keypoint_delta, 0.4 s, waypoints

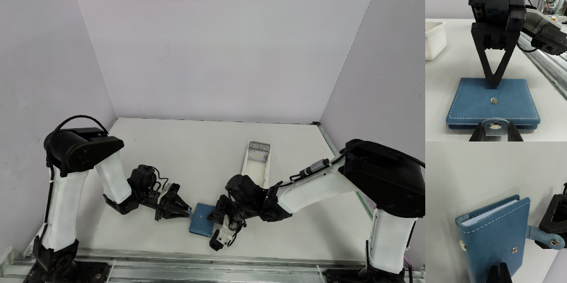R 9 635 362, -68 71 19, -68 -70 19, 0. L -76 629 381, 95 21 -24, -23 -3 -97, 20. Camera 664, 1 65 76, 100 -2 0

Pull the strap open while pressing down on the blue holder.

R501501501505506497504507497 L502493503503492504501490495
